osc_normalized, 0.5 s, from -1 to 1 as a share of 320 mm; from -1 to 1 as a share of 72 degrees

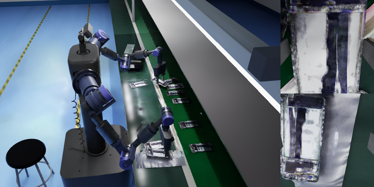R 418 -480 102, 3 -1 -100, 0 -100 1, 90. L 579 425 54, 4 -8 -100, -70 -72 3, 77. Camera 110 -1553 1289, 12 82 -56, 99 -14 0

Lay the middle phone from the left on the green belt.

[0.000, 0.000, 0.000, 0.000, 0.000, 0.000, -0.99, 0.261, 0.499, -0.034, 0.002, -0.064, 0.612, -0.45]
